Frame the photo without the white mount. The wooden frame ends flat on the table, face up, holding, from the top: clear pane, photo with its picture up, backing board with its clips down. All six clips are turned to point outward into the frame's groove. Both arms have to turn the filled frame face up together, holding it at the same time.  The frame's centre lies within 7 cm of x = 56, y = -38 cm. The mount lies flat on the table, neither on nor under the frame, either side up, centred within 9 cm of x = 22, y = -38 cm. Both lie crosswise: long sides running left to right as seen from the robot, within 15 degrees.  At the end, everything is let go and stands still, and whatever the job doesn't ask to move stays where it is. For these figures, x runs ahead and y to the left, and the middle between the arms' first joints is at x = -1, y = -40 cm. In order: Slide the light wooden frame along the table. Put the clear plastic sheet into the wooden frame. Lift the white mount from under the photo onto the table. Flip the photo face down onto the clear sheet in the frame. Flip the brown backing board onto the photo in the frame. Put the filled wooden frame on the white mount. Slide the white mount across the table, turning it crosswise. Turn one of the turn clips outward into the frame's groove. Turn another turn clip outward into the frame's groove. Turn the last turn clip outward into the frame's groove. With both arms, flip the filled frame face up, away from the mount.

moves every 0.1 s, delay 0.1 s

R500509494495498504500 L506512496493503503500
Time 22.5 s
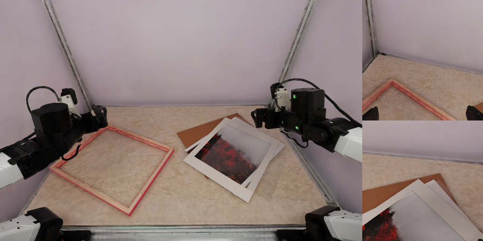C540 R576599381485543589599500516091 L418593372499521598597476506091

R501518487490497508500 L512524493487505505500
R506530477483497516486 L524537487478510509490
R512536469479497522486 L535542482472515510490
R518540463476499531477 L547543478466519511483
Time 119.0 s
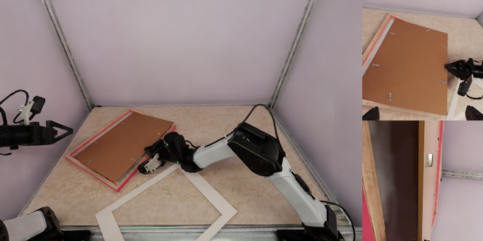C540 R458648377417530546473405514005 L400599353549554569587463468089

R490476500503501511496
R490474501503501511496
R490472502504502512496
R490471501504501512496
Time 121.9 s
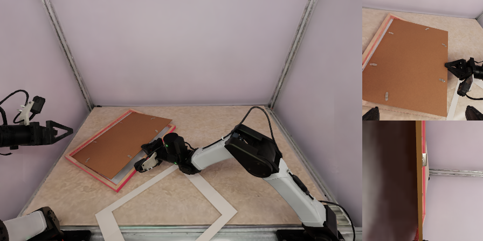C540 R455643378415521548482402511003 L400599353549554569587462468089

R500498499
R500498499
R500498499
R498500502
R497502505
R495505508
R493507510
R491510512
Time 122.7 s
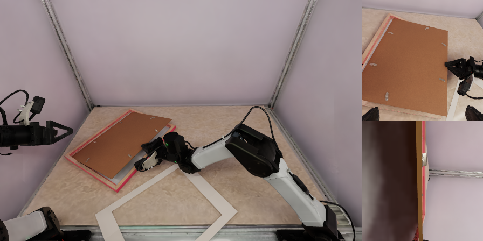C540 R455643379415521548482402511003 L400599353549554569587462468089

R491514513499501500498
R492512512499502501514
R495508510499502501510
R496510508495503495515
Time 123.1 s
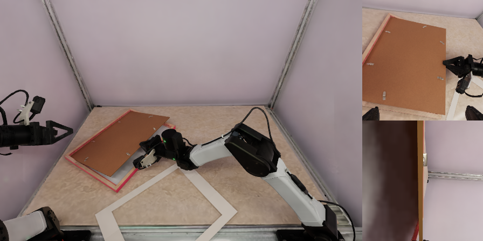C540 R452641380414521546481402509008 L400599353549554569587462468089

R498516509491504489505
R499520509488504483510
R500520509487505481506
R501521508486505479510
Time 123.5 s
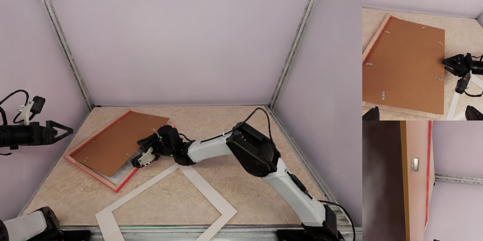C540 R450642381416533543470406515023 L400599353549554569587462468089

R502522508486505478507
R503527507486505477505
R505538506485506476500
R508554504483506473500
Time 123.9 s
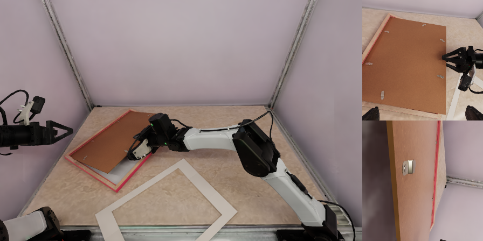C540 R448635382420545540460411520030 L400599353549554569587462468089

R512568502482506470500
R517568499484506472500
R522562496487506477500
R525554494489506480500
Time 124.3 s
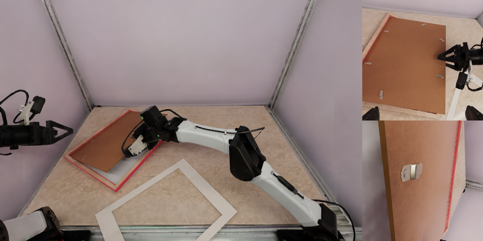C540 R447640383431564534444423530030 L400599353549554569587462468089

R523543496492506484500
R519535498494506487500
R517528500495506489500
R516524501496506491500
